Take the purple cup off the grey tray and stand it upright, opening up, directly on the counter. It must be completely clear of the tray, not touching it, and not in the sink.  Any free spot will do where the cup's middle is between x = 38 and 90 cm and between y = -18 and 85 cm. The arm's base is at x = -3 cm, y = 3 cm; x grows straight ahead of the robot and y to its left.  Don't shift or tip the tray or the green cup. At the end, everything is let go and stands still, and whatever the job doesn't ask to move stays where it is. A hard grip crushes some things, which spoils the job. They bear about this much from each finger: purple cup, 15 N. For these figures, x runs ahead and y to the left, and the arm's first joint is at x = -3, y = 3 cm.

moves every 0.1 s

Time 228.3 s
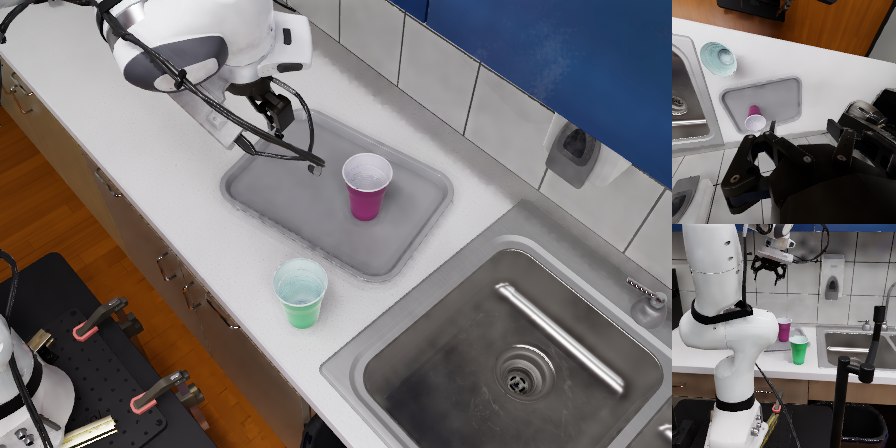C554 R470677431496592538425472560087e374602339

R506510501501502500460
R511520502501503501460
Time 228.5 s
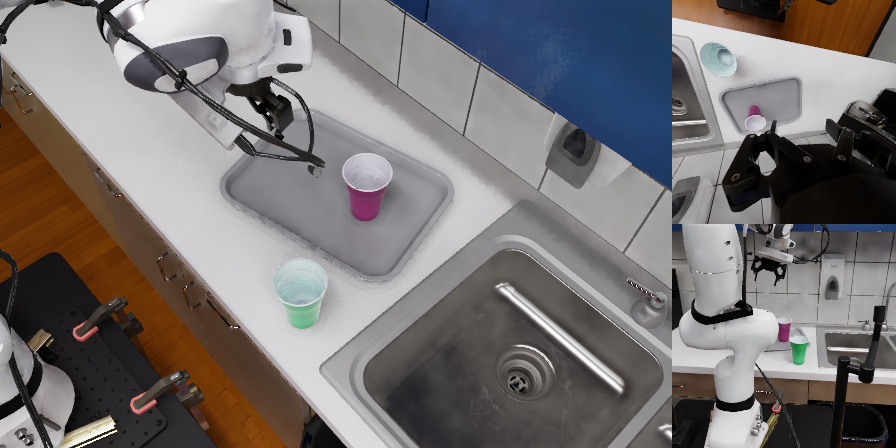C554 R470678431495592538425472560079e374602339

R519531503502504501460
R526539505503505501470
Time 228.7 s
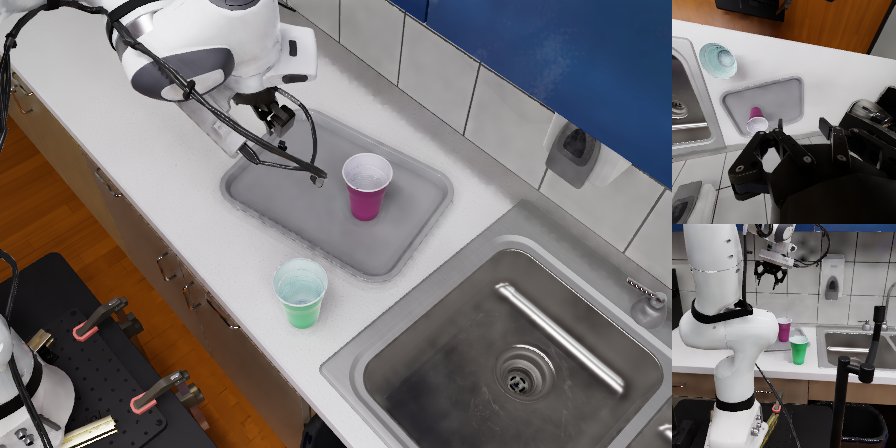C554 R472683431495592538427471562060e376601341

R530542506503504501479
R523531505503503500489
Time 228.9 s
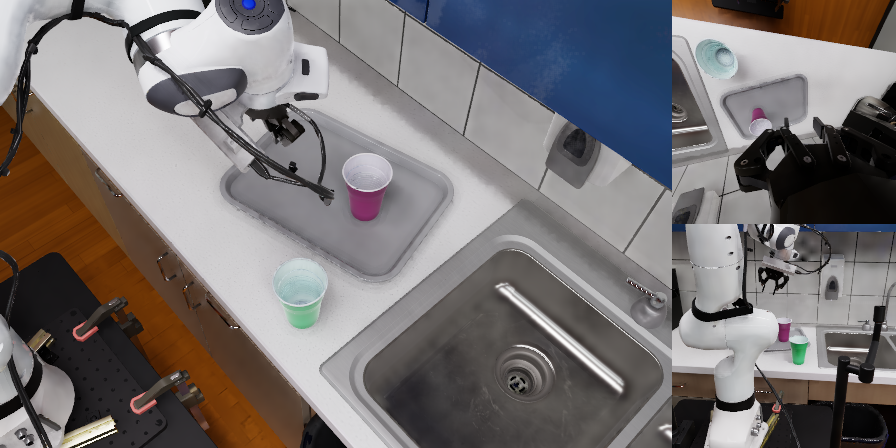C554 R475688431495592539429470563047e378601343

R525529506503502500500
R527529507503502499500
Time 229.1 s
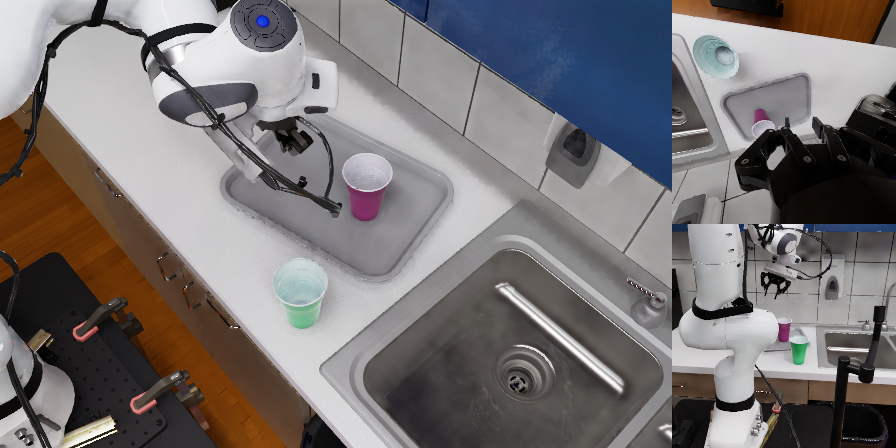C554 R478694431495592539430469565044e382601347

R532532507503503499500
R527524507503502499500
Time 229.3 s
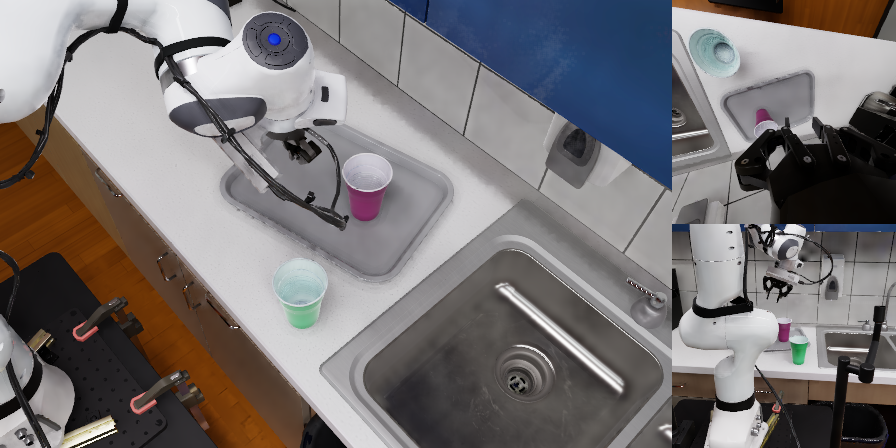C554 R481697431496591540431468565044e384601349

R531524508502502499500
R535524509503502499500
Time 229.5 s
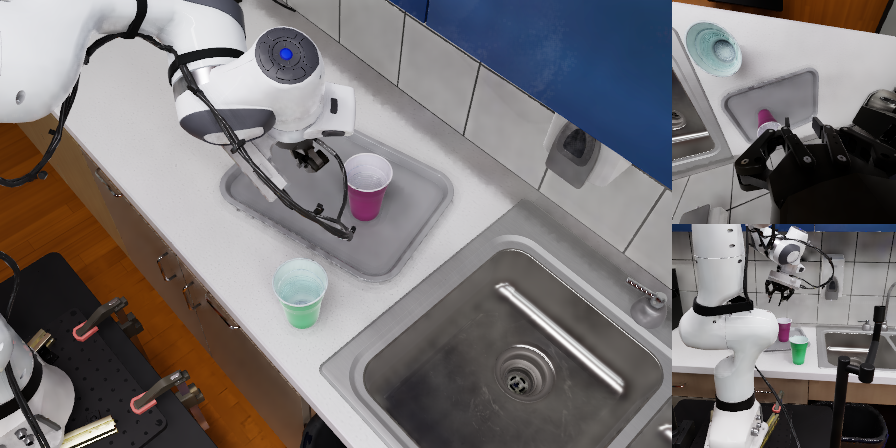C554 R485703432496591541433467566044e388602353

R540527510503502499500
R534522508
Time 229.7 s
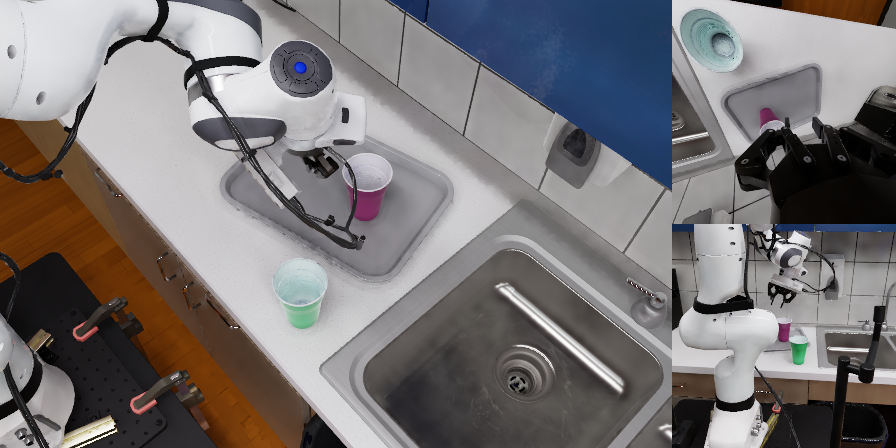C554 R488706432496591542434466567044e391602355

R537523509502502499500
R541523510502502499500
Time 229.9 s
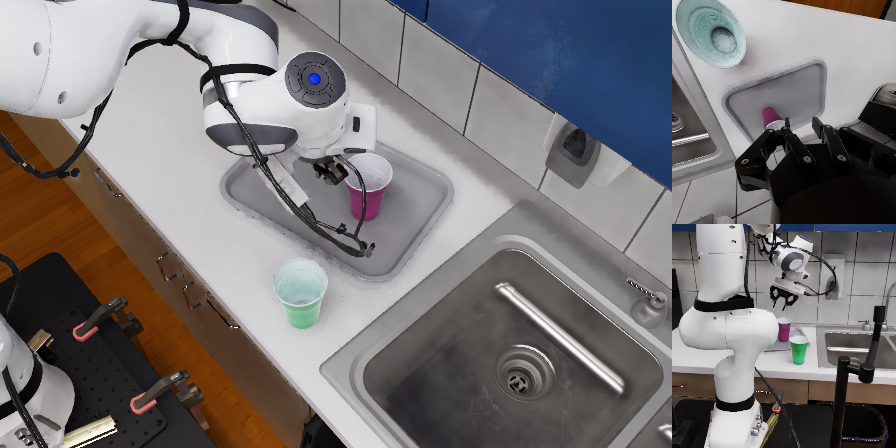C554 R492710433496590543435465567044e395604360

R546525510502503499500
R539519507502502498500
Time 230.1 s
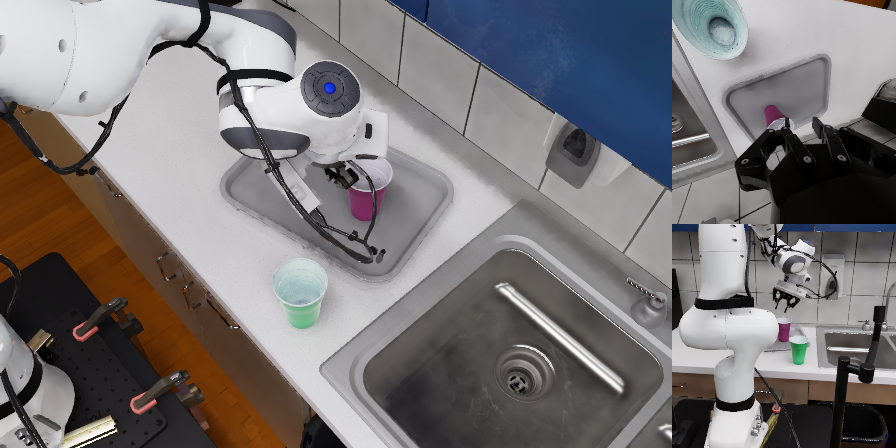C554 R497714434496590543436464568044e399606364

R542520507502502498500
R545519508502502498500
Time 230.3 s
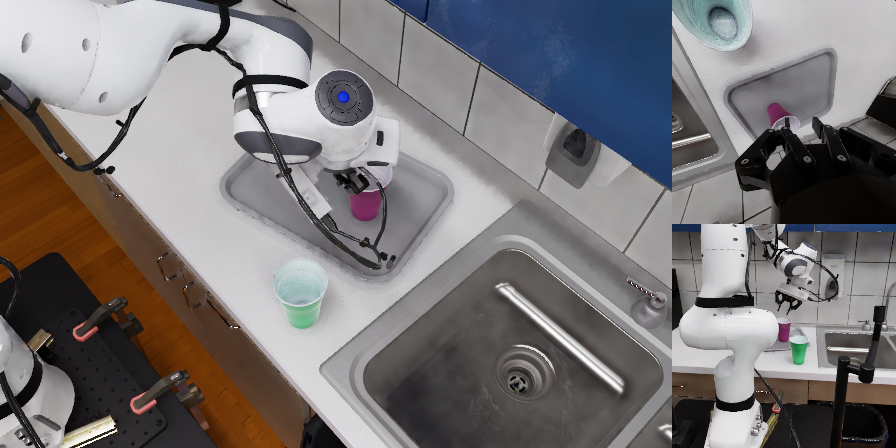C554 R500717434496590544437464569044e402607366

R549520508502503498500
R541516507502502499500
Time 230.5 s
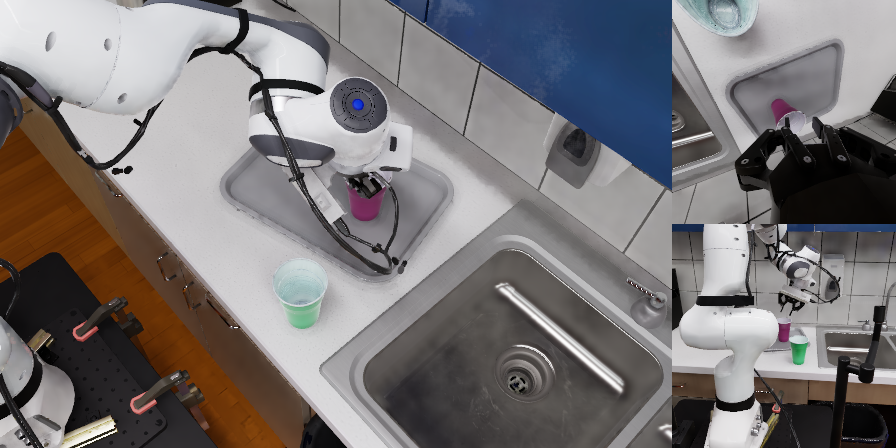C554 R507720435498590544438464570044e407610370

R538515508
R534512509
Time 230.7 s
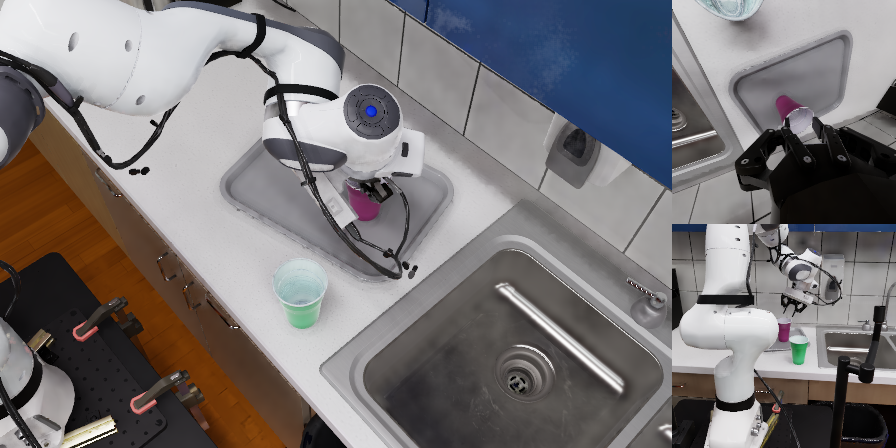C554 R511723435498590544439464571044e410612373

R531510509
R527508509
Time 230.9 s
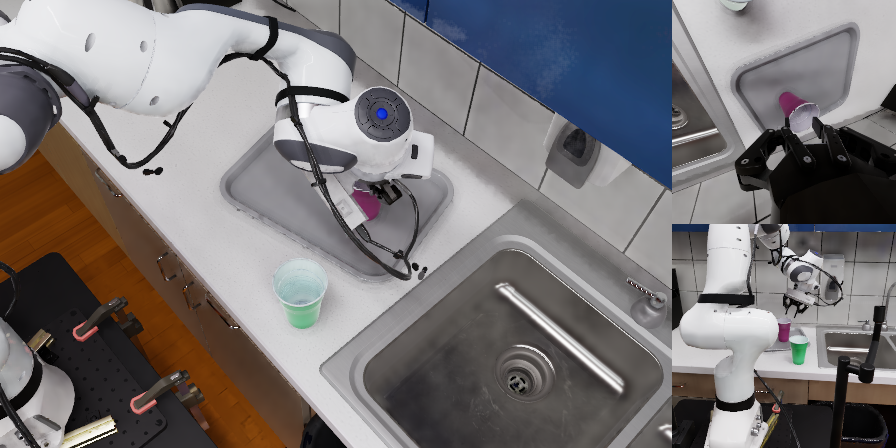C554 R515725435499590544439465571044e413614375

R523506508
R520504508
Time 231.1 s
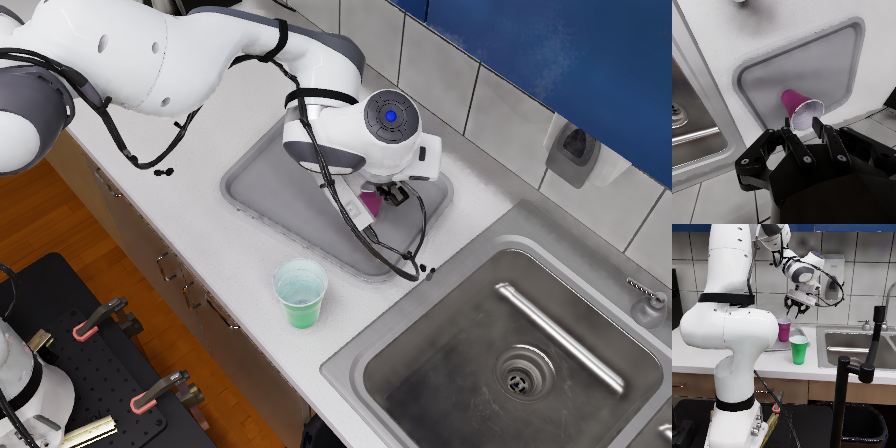C554 R518726436499590544439465571044e415616377

R517502508502498500500
R515501507503498500500
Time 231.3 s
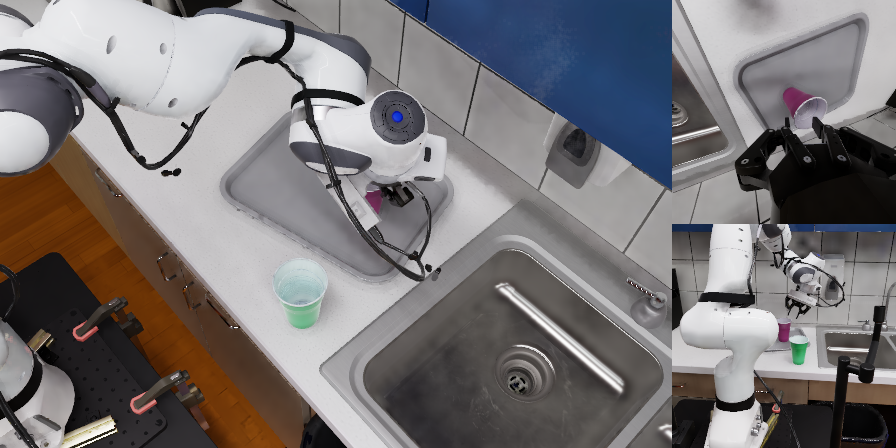C554 R519727436499590543439465571044e416617378

R514501507503498500500
R514501507503498500500
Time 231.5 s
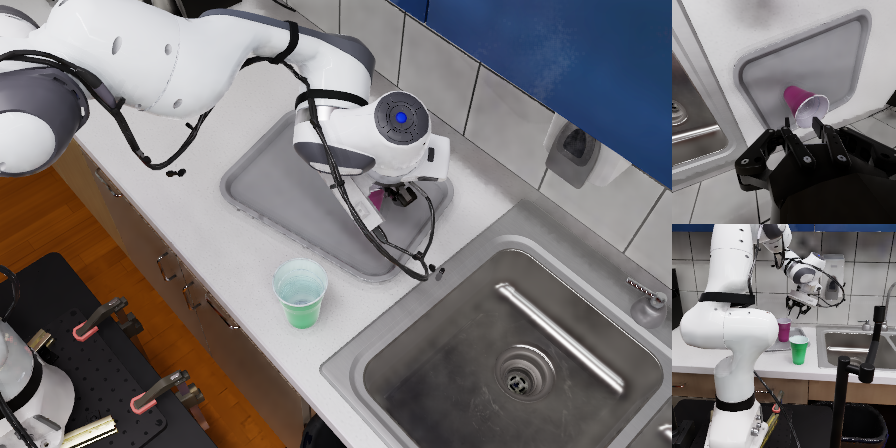C554 R521728437499590544439465571044e418618378

R513501506502498500500
R510500506
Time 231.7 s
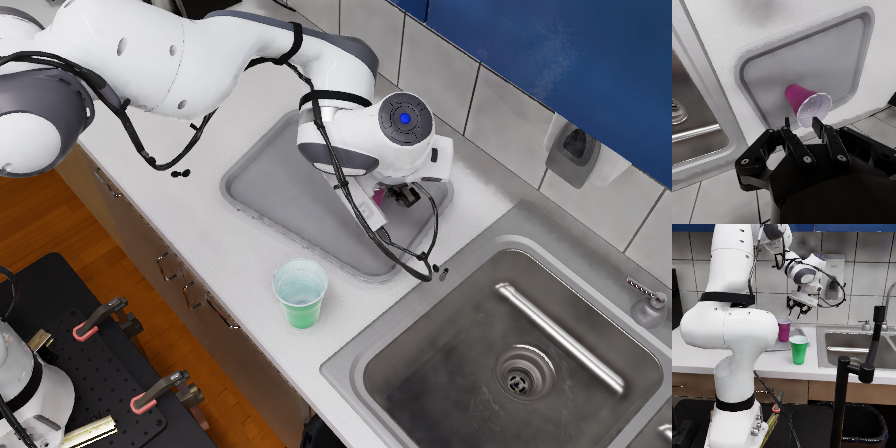C554 R522728437499590544439465571044e418619379

R507499505502498501500
R505498505503498501500
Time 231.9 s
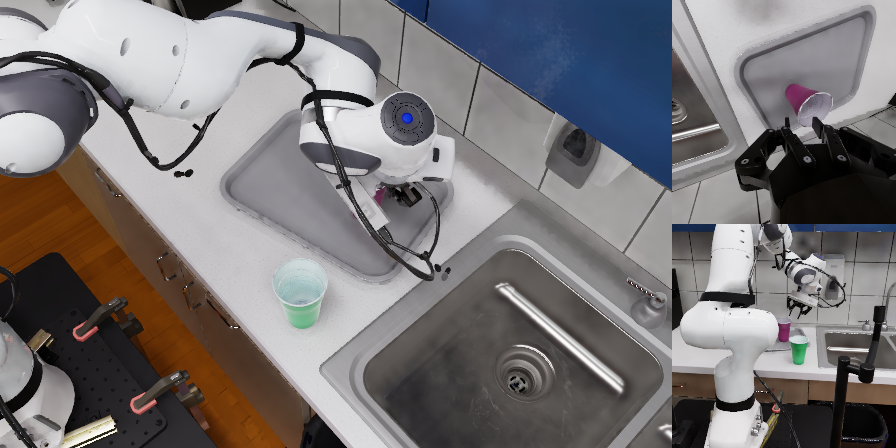C554 R523729437499590543439465571044e419620379

R505497504503499501500
R504496504503499500500
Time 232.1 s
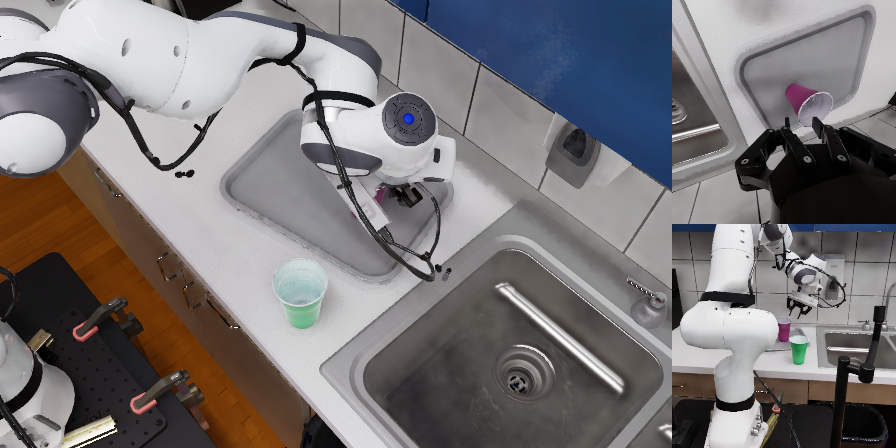C554 R523729437499590544439465571044e419620379

R504496504
R503497503
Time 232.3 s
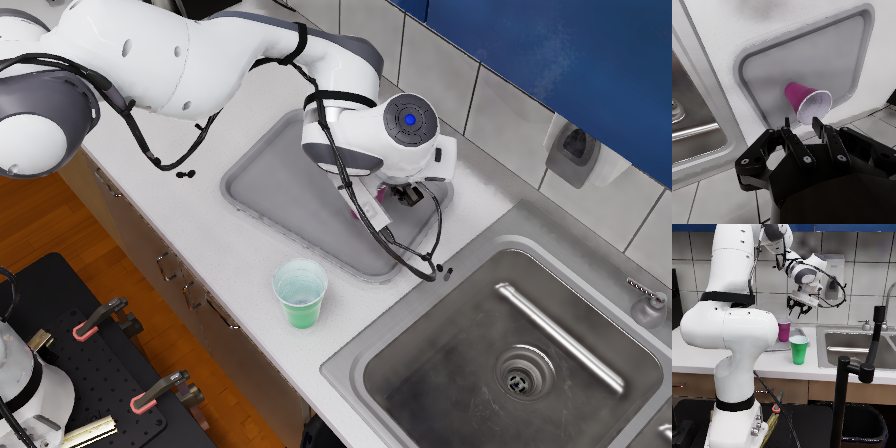C554 R523728438499589545439464570044e420620379

R502499502
hold
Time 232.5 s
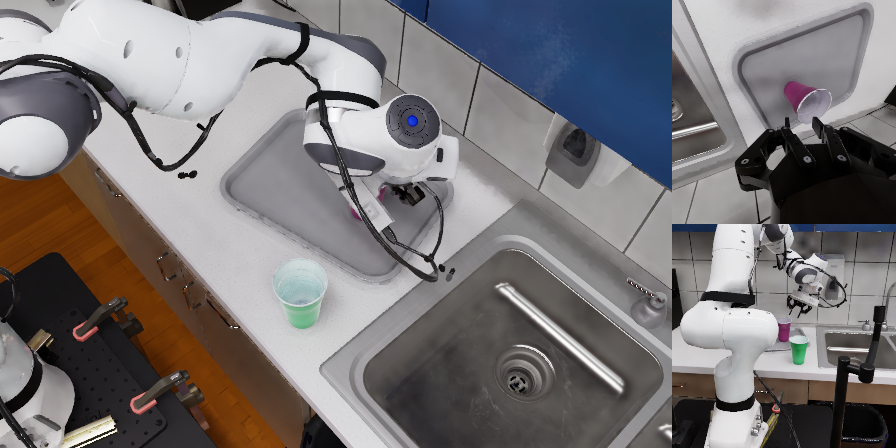C554 R524728438499589546438463570044e420620379

hold
hold
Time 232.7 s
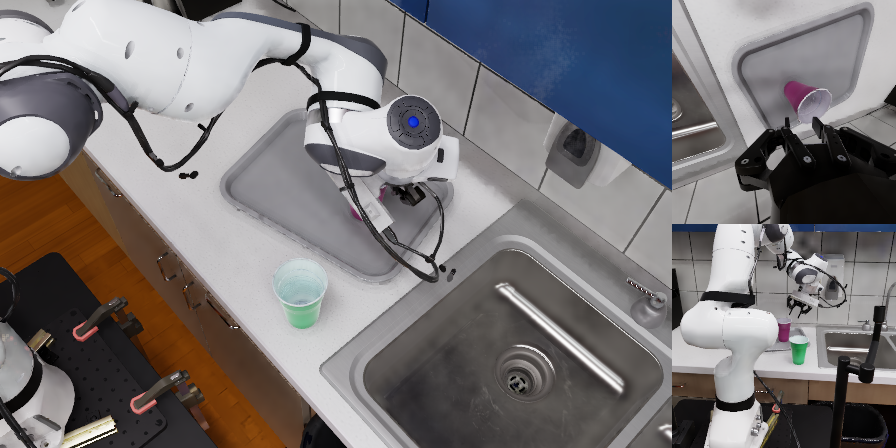C554 R524728438499589546438463569044e420620379

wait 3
R499508504
R498516508
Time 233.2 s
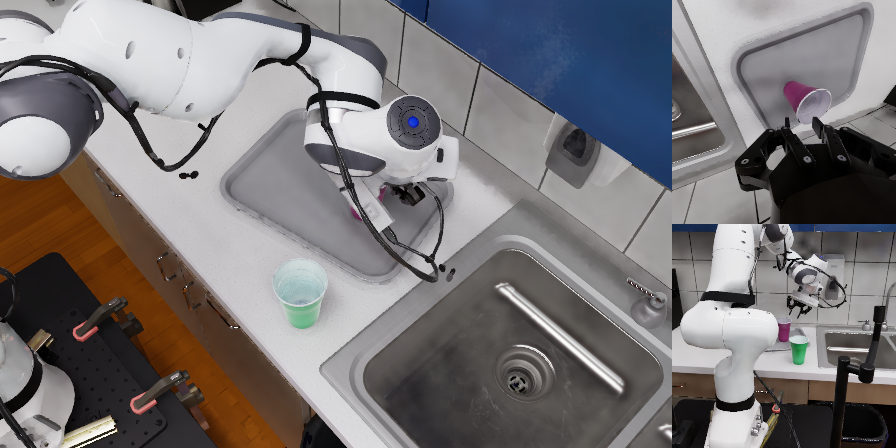C554 R524728439498589546438463569044e420621379

R498527514
R500536517
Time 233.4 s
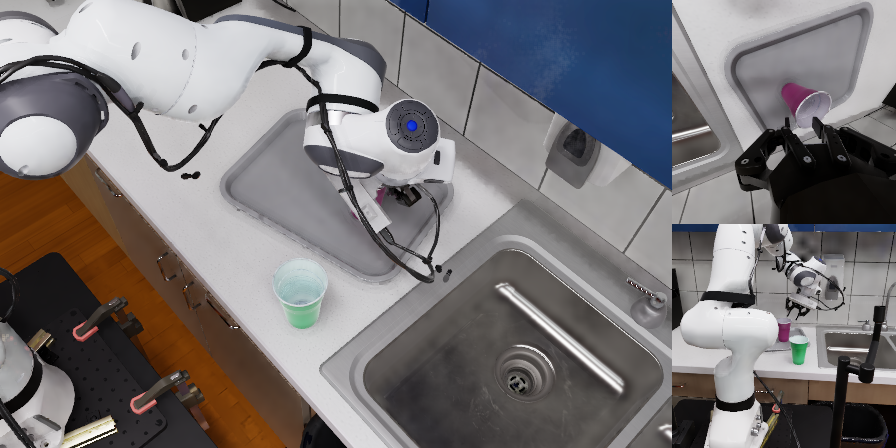C554 R522732441497588547438461569044e421622380

R504536516
R506533514
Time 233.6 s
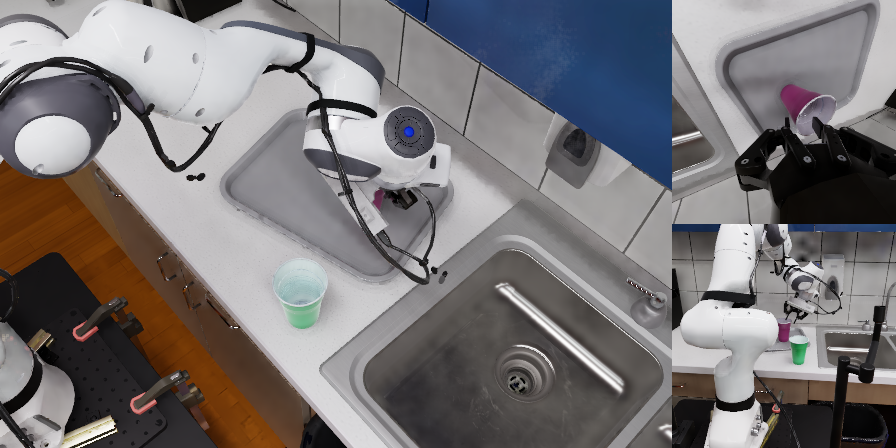C554 R521736443496588547438461568044e423624382

R507523510
R508515507
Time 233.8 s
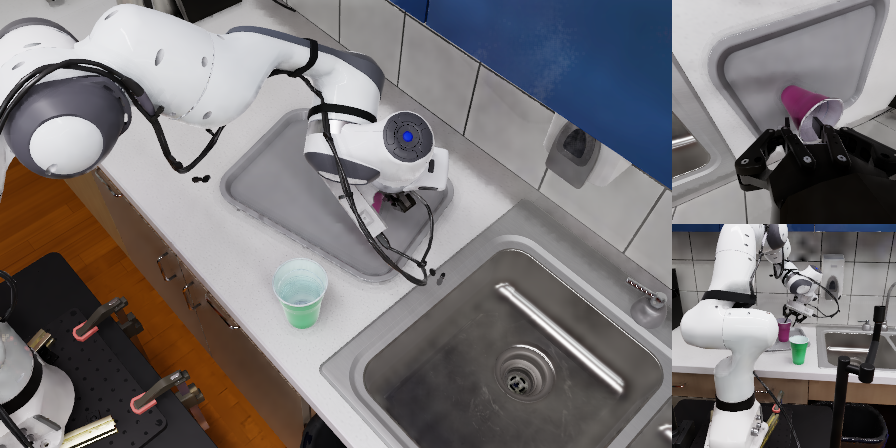C554 R521741445496589546438461569044e424626384

R508507503499501497463
R507502501499501497463
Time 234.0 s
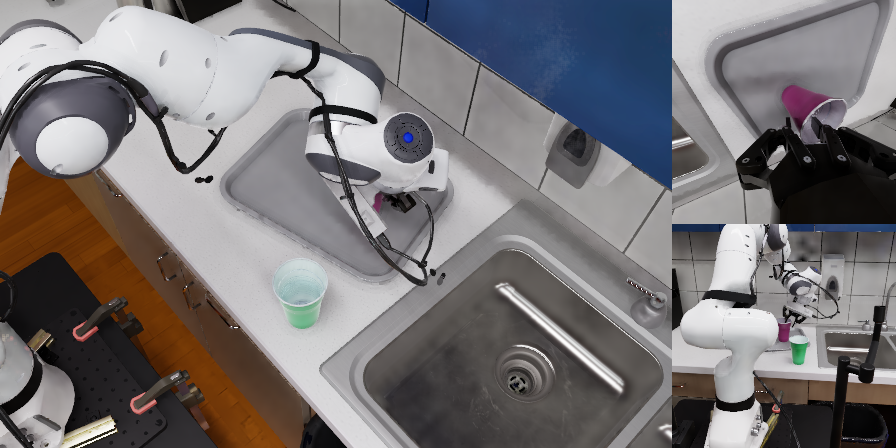C554 R522742446496589546438461569036e425627385

R506500500499501497466
R505500500499501498476
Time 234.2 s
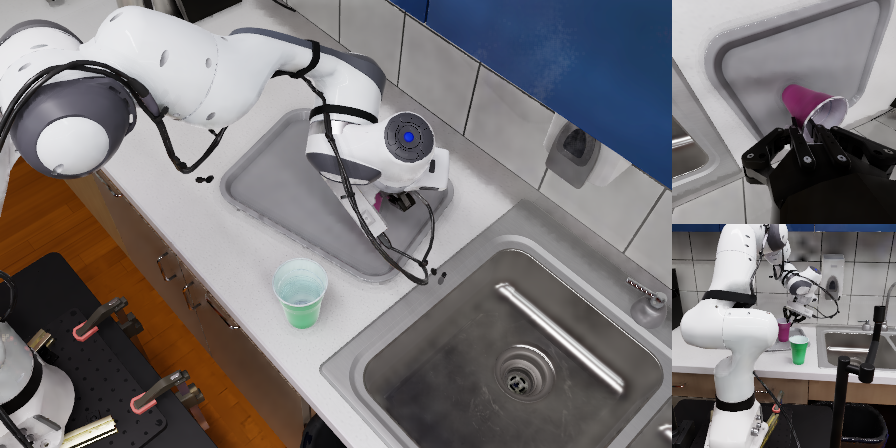C554 R522742446496589546438461568018e425627385

R505501499499501498485
R504501499499501498495
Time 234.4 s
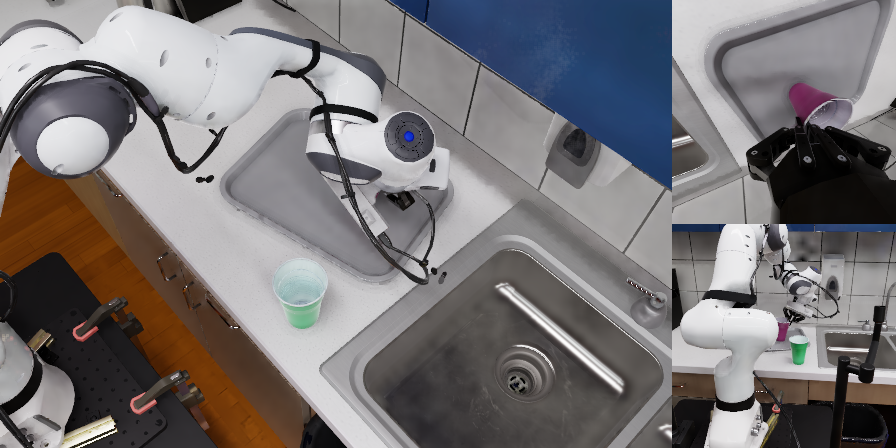C554 R522742446496589546438462569007e425627385

R504501499
R503501499
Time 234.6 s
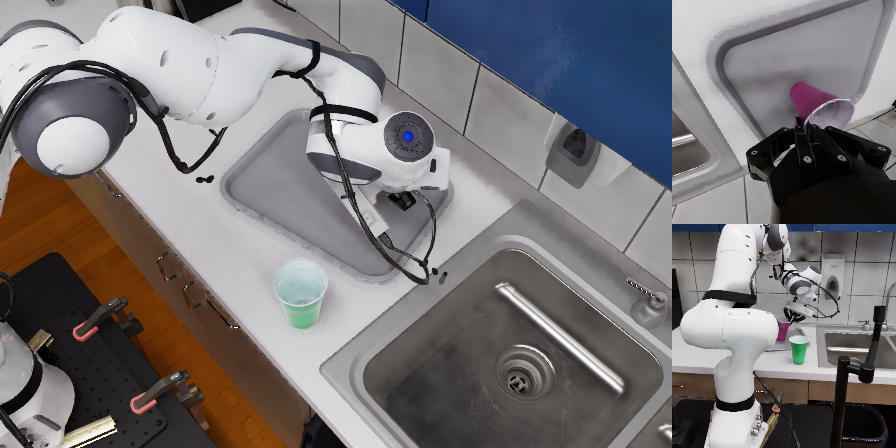C554 R523742446497589546438462569007e425627385

hold
hold
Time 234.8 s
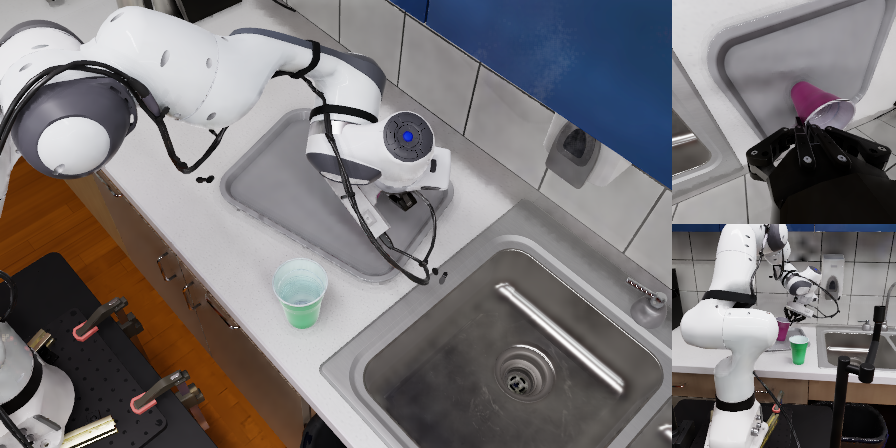C554 R523742446498589546438463569007e425627385

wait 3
R496500503
R493500506
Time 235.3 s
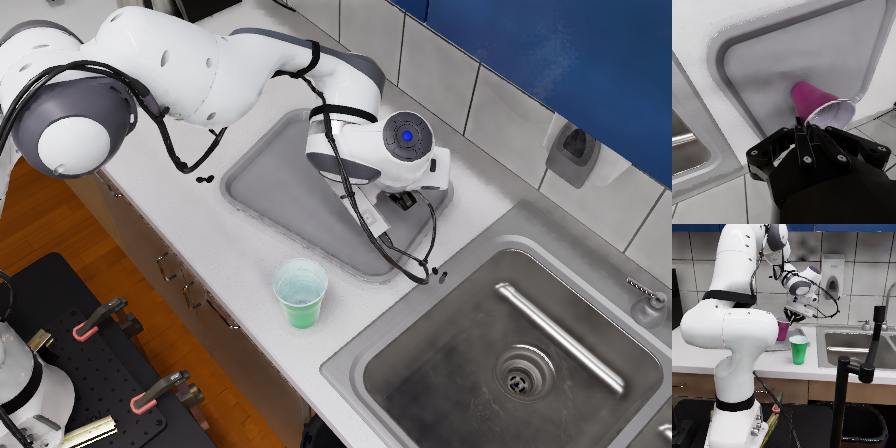C554 R523742446498589546438463569007e425627385

R490499509
R487497511
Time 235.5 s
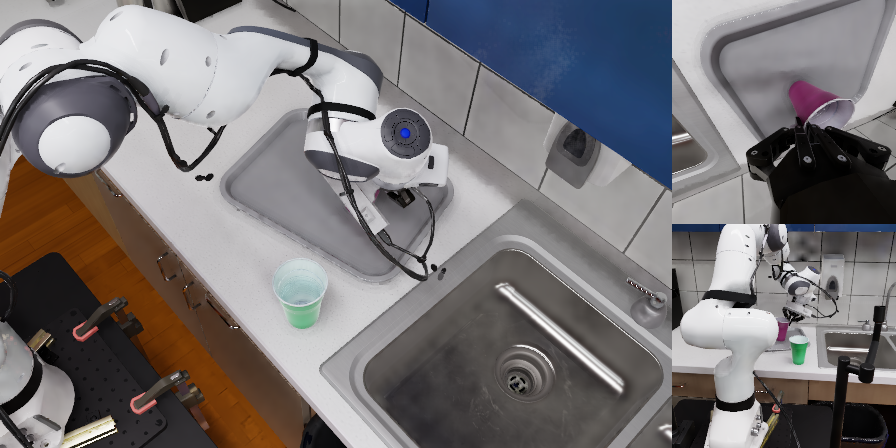C554 R522742448498589546437463569007e425627385

R485492511
R484488511
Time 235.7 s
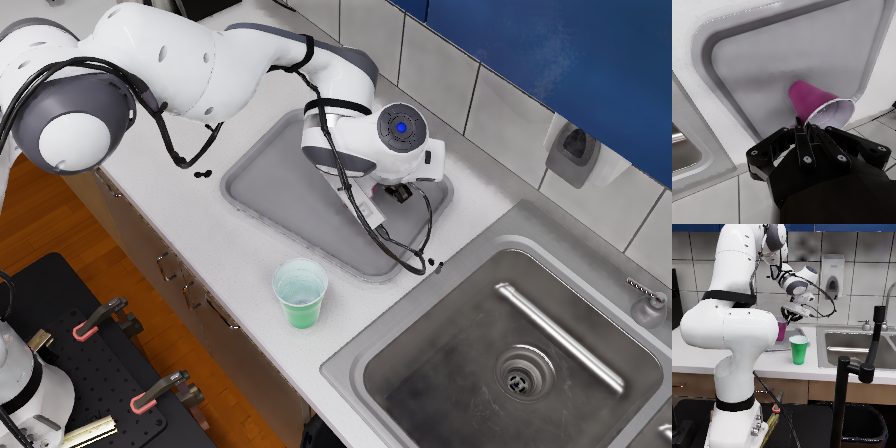C554 R521742450498589546437463568007e424627386

R482479511
R480471510
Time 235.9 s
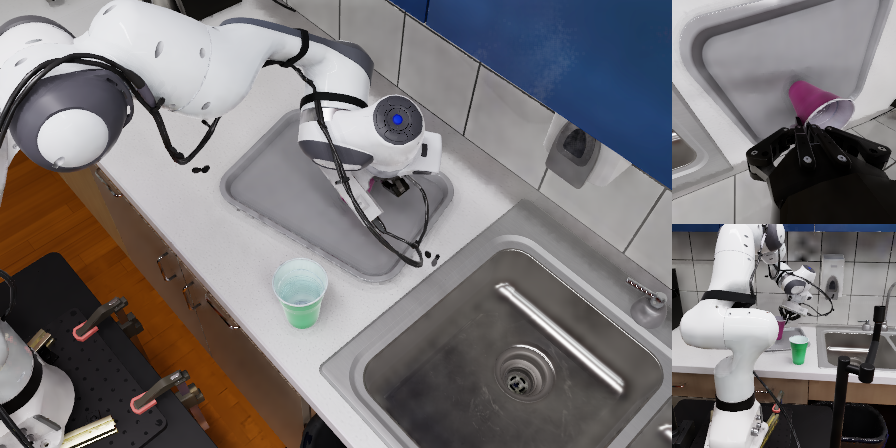C554 R520740453498589546437463568007e423627387

R479468509
R477469507
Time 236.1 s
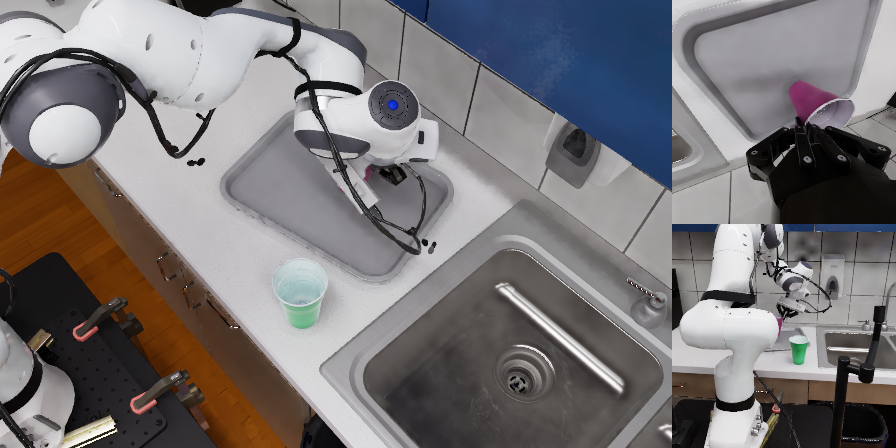C554 R519737455499589546437464568007e422626386

R480478501
R484487496
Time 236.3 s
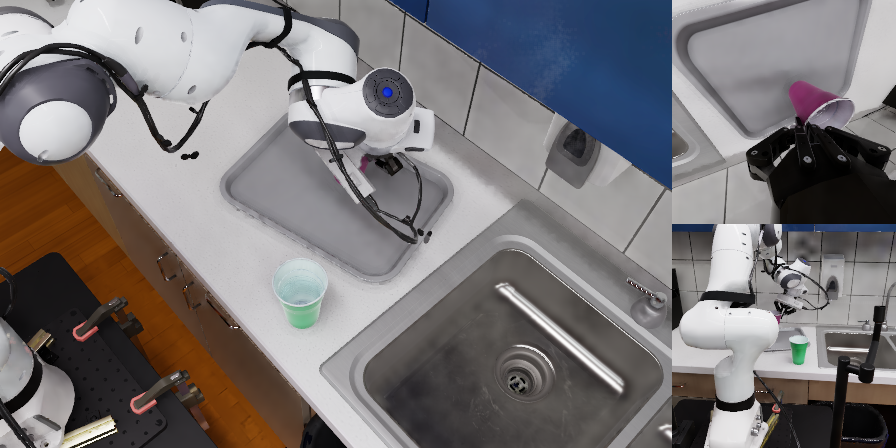C554 R517733458499589546437463568007e420624386

R488494492
R490497491
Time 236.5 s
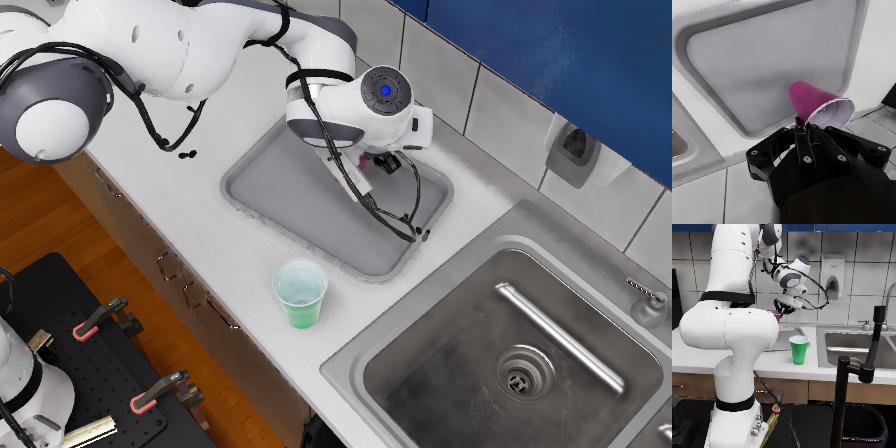C554 R517732458499589547437463568007e419623386

R491497491
R491496492
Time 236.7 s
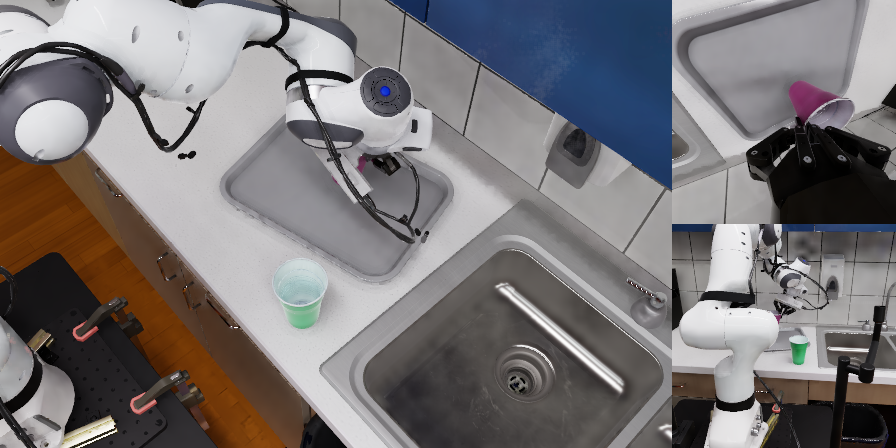C554 R516733457498589546437463568007e419623386

R492495493
R493495496
